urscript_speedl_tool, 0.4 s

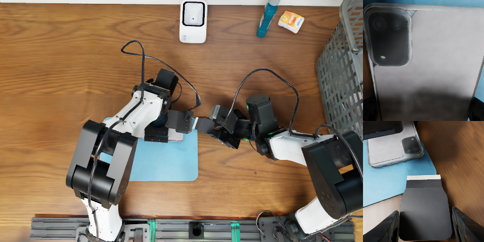R 92 889 268, -74 61 27, 34 -1 94, 46. L -69 903 270, 1 100 -1, -8 -1 -100, 76. Camera 919, 0 95 31, 100 0 0

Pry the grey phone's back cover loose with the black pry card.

speedl(in_tool([-0.004, -0.002, 0.001, -0.01, 0.00, -0.01]), a=5) # right
rq_move(168) # right
speedl(in_tool([0.000, 0.000, 0.000, 0.00, 0.00, 0.00]), a=5) # left
rq_move(94) # left
